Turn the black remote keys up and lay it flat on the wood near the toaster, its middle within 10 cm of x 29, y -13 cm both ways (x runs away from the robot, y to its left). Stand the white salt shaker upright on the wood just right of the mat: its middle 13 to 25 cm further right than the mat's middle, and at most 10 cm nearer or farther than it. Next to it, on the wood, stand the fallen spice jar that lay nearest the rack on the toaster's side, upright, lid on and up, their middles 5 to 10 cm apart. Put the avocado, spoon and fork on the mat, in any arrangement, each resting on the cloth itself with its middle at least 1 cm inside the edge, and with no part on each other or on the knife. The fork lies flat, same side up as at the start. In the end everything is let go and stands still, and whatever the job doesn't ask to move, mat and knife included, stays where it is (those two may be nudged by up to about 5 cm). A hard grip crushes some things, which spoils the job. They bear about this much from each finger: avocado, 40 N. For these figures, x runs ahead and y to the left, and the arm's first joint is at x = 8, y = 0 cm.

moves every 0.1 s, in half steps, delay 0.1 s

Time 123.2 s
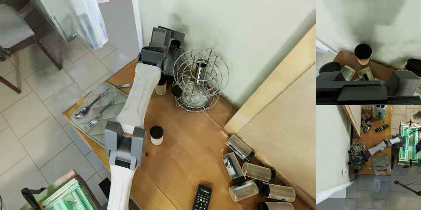C566 R512676368535570563590495456045

R499494504
R499494504
R499494504
R500494506
R500494506
R499494504
R500494506
R500494506
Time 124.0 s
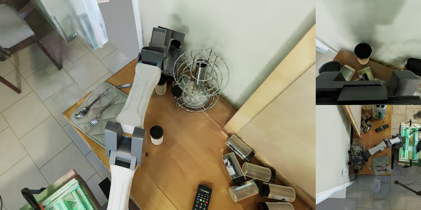C566 R512676367535570562590495456045

R501496504
R500496506
R500496506503500500495
R501496504503500500495
R503496506
R501496504503500500507
R500496506
R501496504
R501498504
R500498503501500499506
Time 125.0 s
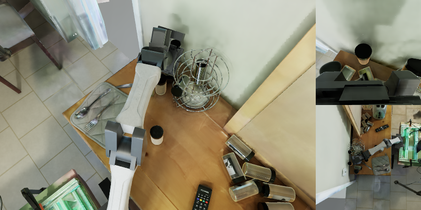C566 R512676368534570563590495457043

hold
hold
hold
hold
hold
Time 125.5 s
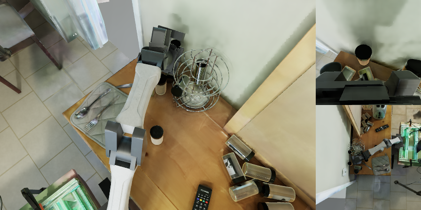C566 R512675368534569563590495457043

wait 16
R500498500501502501500
R500500503501506501500
R500500503501508501500
R499500504501510501500
R500500506501512501500
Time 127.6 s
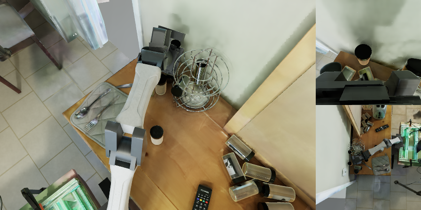C566 R512676368535569563589496455043

R500498506501514499500
R499504504500514500500
R496514504497514500500
R494520503496514501506
R496524504496514501506
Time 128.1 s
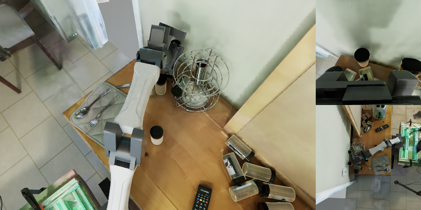C566 R512672369538567564587498450040

R497536503494514500500
R497546500493514501500
R497550500490514501500
R496550501490514501500
R497550503490512501500
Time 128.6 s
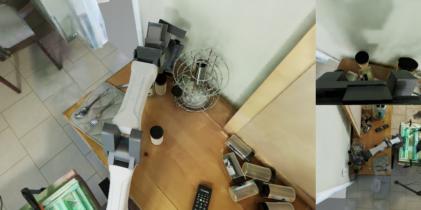C566 R511669370542564564583501444039

R497550503493512501500
R497550503493512501500
R497550503493512501500
R497550503492510500500
R497550503492508500500
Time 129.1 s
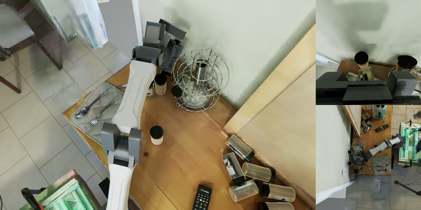C566 R511669370545564562580502440039

R499550501489506500500
R499550501489504500500
R499550501489504500500
R499546499490502501500
R497532497492502500500
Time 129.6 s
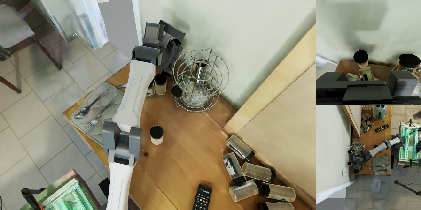C566 R511673371547565560579501438039

R499512499
hold
hold
hold
hold
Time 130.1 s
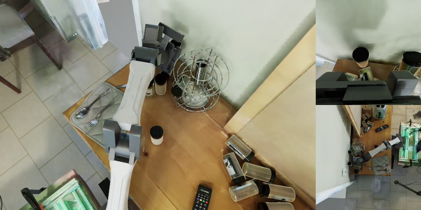C566 R510675370547566558578499438039

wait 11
R501502499500500500514
hold
R500502500500500500496
R500502500500500500492
R501502499500500500496
R500500500
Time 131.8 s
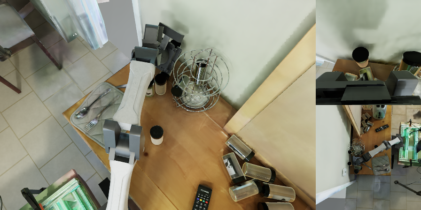C566 R510675370547566558578499438043

R500500500500500500495
hold
hold
R500498500500500500507
R500496500500500500507
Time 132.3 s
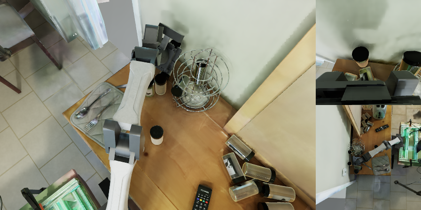C566 R510676370547566558578499438041

R500496500500500500505
R500496500
R501488501
R500480503504500499500
R500470503507500499500
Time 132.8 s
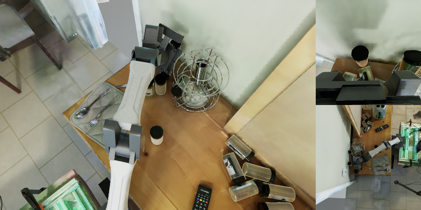C566 R510676370547567557578498438047

R500466503507500499500
R500458503508500497500
R497452503508500497500
R490446501510500499500
R484440501513498499500
R463430497513502496500
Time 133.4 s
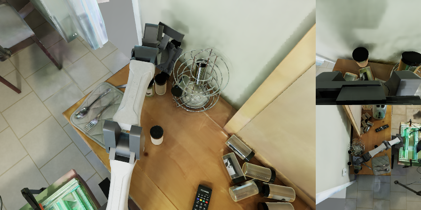C566 R510674370547567558578499438047

R443410491516506493500
R427394483521512487500
R417388473526518483500
R431396470528522483500
R449400466528530486508
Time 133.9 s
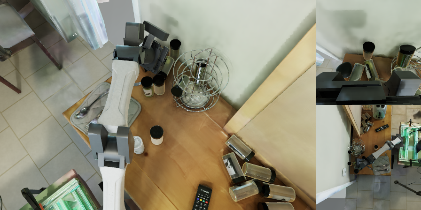C566 R497669366552564557576495435047

R466406455527538490508
R473410442524542493500
R479422419518546499500
R485434411514546500500
R486446412511542503500
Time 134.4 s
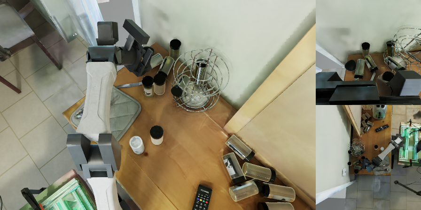C566 R488660360564556552564498423055

R493468422508538500500
R496482434506532500500
R499488445504526499500
R497486455507520499500
R497480463507516499500
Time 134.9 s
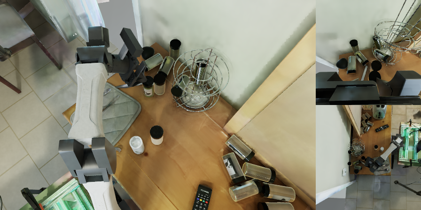C566 R484659348574556537546498411055

R497478469510514499500
R496472473511512500500
R496476473508512500500
R493480473507510501500
R494480477507508501500
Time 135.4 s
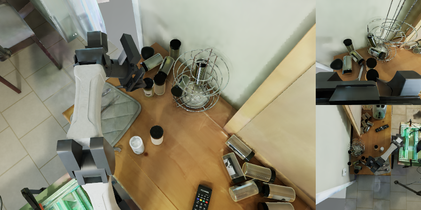C566 R484661345577555531538498408055

R494478483507504501500
R496478487507502501500
R494478489507500501500
R494478491507500501500
R493476493507500501500
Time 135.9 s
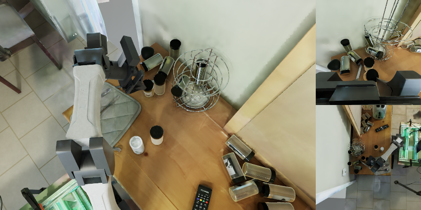C566 R484661343579554529536498407055

R493476499508500503500
R496478499506500503500
R499484499
R499490499
R499496501
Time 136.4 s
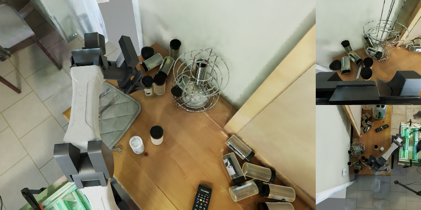C566 R483659342579554530536500407055

R499496504
R499496504
R500496503
hold
hold
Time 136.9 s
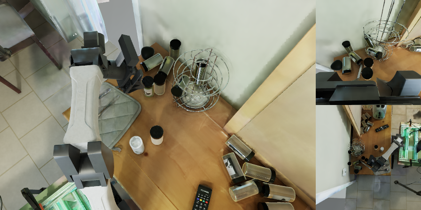C566 R483658342578555531536501407055

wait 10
R511518506499502499505
R521536510499504499505
R520536511
R524542513
R528540514501504499500
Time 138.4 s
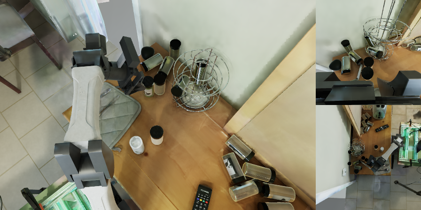C566 R484660343578555530535501406060

R528544514
R521534513
R517526514
R514522514
R516528510499500499500
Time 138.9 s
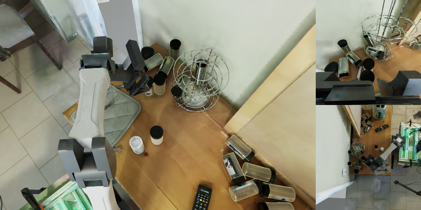C566 R487665344579554530534502406060

R517530509
R518530507
R517532509
R514530506
R511524506496500499495
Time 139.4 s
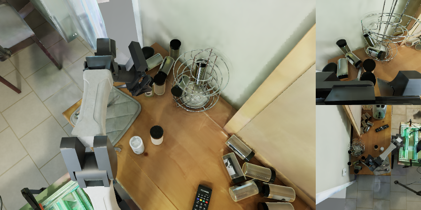C566 R489667345579554530533503406060

R508522506496500499495
R507520504
R508520503
R508520503
R507520501
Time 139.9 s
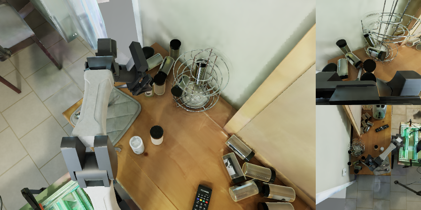C566 R489668345579553530533503406055

R506520500
R501516499496500501495
R500508500497500500495
R500502500500500500489
R499498499500500500489
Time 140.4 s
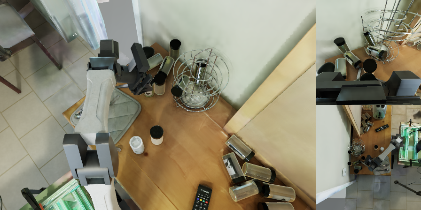C566 R490670346579554529533501406045

R500498500500500500489
R499498499500500500489
R499498499500500500495
R499498499500500500489
R499498499500500500495
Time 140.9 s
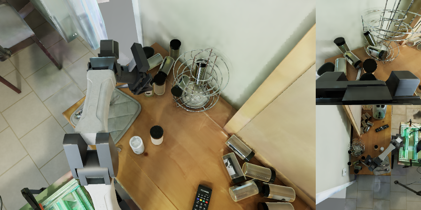C566 R490671346579554529533501406040

R499498499500500500495
R500498500500500500495
R499498499500500500505
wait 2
R499494501
R499490504
R499488507500502500500
R497486511
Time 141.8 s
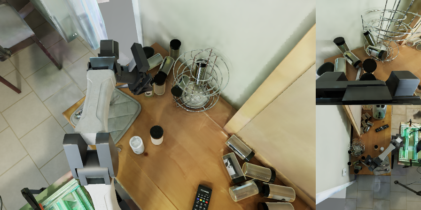C566 R490670345579554528533500406040

R497488514503504500500
R497492514
R497494514503506500500
R499494513503506500500
R500492511504506499500
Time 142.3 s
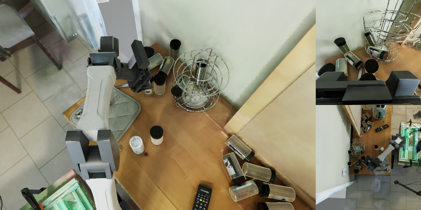C566 R490670347579555527532499405040

R500492508504506499500
R500494511504506499500
R501496513504506499500
R501502510503504497500
R500504506
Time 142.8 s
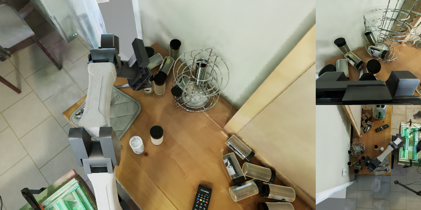C566 R490670349580555524529500404040

R501502504503502497516
R501502504503502497516
R501502504503502497512
R501504504
R501504504
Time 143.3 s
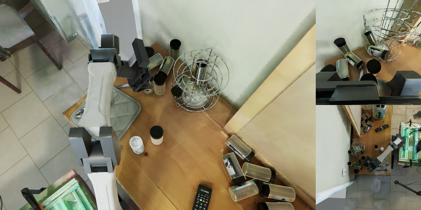C566 R490671349580555524529500404055

R503502503
R504500504
R503500503
hold
hold
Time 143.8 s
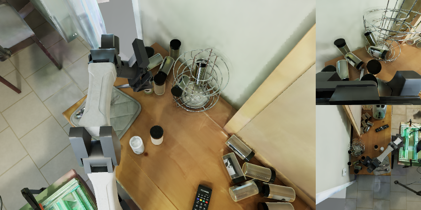C566 R490671350580554524528501404055

hold
R476480493
R453460484497496500500
R439442473493482496500
R434430464492468494500
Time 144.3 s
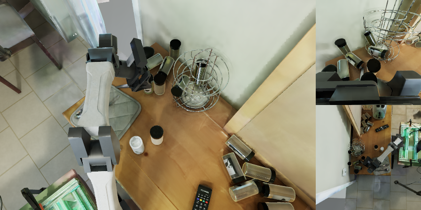C566 R487669349581554524529501404055

R449430457489456491506
R465416464492452491506
R477412491499448493506
R480422514500444494500
R486444534494442494505
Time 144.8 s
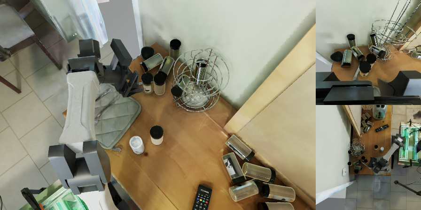C566 R480662341576552538550488414061

R488460548492440494500
R497468565492438494500
R504470569492438491500
R514470574492438491500
R515474578492438491500
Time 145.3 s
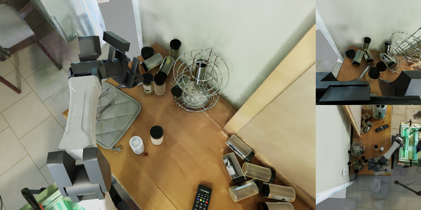C566 R481659349563553557574480436065

R510484581492436491505
R507490583492436491505
R504494581490434490505
R504492578493434490500
R505494574493434490500
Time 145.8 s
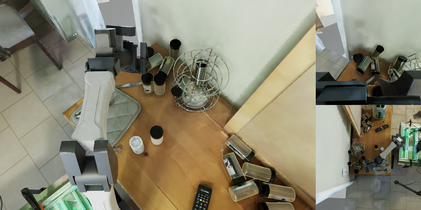C566 R486660362545556570589472465071

R504496569496434490500
R500490551499450493500
R497492545500452494500
R496492541500456494500
R497490542501456496500
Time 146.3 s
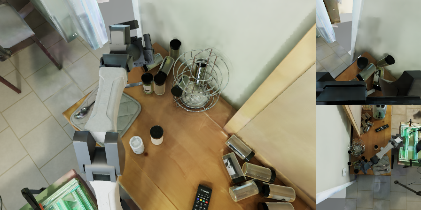C566 R490664371526559577594467493071

R498488533501468496500
R498488527501470496500
R497488523503474497500
R497490520501472499500
R500494520500474497500
